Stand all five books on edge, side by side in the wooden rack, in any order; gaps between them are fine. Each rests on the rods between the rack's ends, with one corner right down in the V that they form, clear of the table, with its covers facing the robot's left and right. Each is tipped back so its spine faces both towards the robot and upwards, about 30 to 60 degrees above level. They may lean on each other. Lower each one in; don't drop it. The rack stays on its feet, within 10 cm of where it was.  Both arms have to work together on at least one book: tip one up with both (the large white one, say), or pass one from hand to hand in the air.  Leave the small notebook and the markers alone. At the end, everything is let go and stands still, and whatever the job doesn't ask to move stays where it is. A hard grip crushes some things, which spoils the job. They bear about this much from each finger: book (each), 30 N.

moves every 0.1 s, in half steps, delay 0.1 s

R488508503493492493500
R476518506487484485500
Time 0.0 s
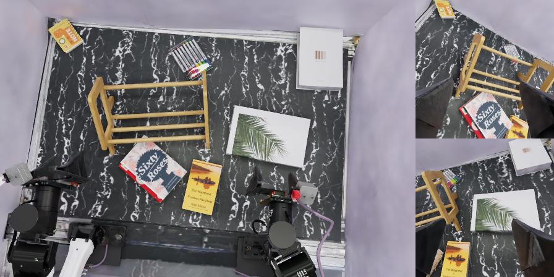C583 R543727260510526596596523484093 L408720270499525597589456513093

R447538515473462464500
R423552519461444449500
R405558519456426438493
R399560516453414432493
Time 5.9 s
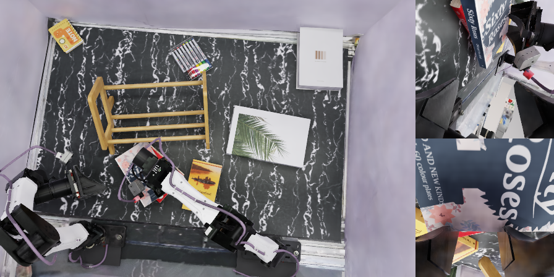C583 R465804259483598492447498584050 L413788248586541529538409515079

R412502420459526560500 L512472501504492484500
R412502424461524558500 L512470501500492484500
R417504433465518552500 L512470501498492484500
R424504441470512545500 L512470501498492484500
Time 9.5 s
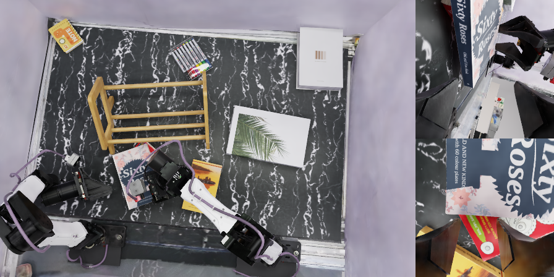C583 R459799249448582478463501593050 L418791248590530532526405516079

R502504500 L511526527510492495500
L510524525510494497500
L508520523510494497500
L506514522510494499500
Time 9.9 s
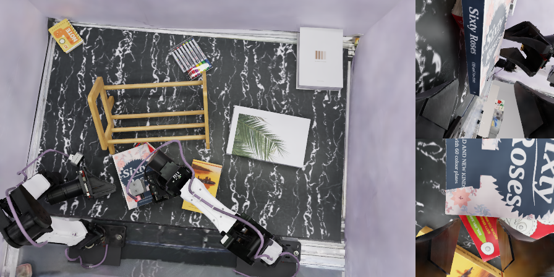C583 R459800249448582478463502593050 L420795249590528533525404515079

L506514520508494497500
L506512520508494497500
L505514516506496499500
L505518512
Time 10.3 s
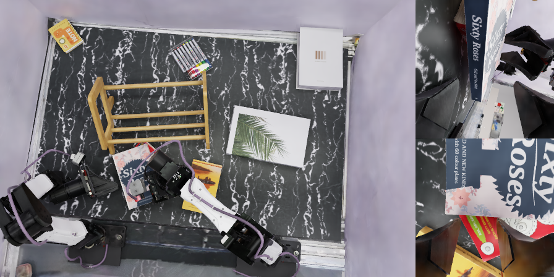C583 R459800249448582478463502593050 L421796251589526536522403514078

L503522510
L503524506505502506500
L500524502503504508500
L500524500503506508500
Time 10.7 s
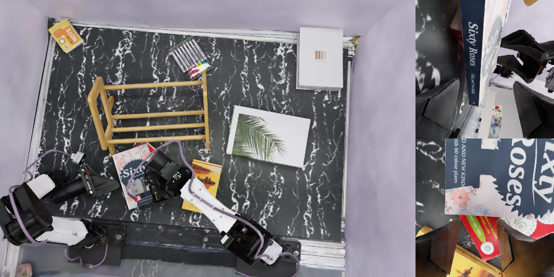C583 R459800249448583478463502593050 L422796252589523539519403513077

L498524498501506510500
L498526498501506510500
L498526498501508510500
L498526498501508510500
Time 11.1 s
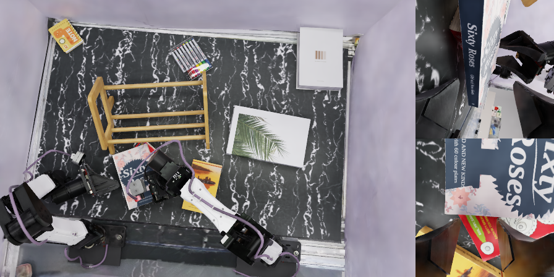C583 R459800249448583478463502593050 L422796252589522540518403513077

L498526498501508510500
L498526496501508512500
L498528496501508512500
L498528496501508512500
L498528496501508512500
L498528496501508512500
L500522496501508512500
L500518498501508512500
L508510501501508512500
L515502505501508512500
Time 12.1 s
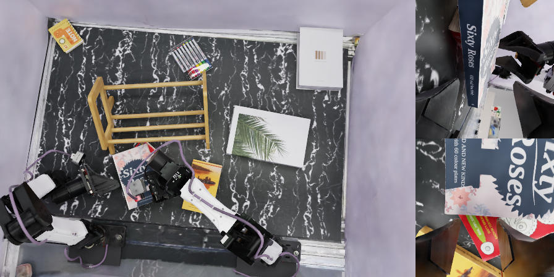C583 R459800249448583478463502593050 L422795253589522540518403513077

L529498511501506512500
L536496521503502508500
L543496534505500506500
L543494548506496503500
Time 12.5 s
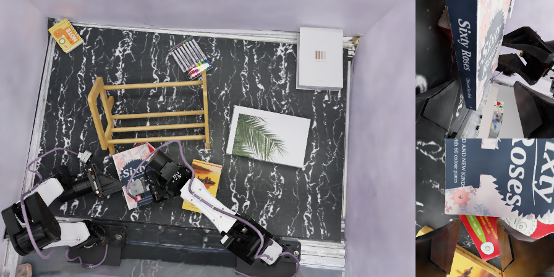C583 R459800249448583478463502593050 L428796251590527534523404514078

L535492553508494501500
L527490554508492499500
L510488547506490499488
L502488538506492501488
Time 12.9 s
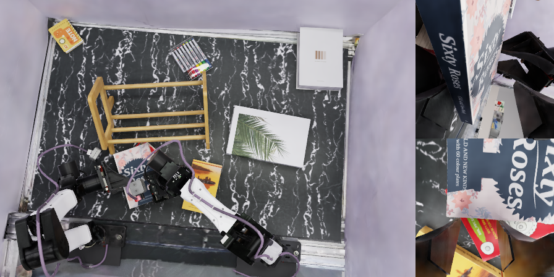C583 R459800249448583478463502593050 L434796254590527534524404514077

L497484528506494501474
R496500498 L496478522510498499481
R496496498 L496474518512500499470
R496492498 L496470516514502499481
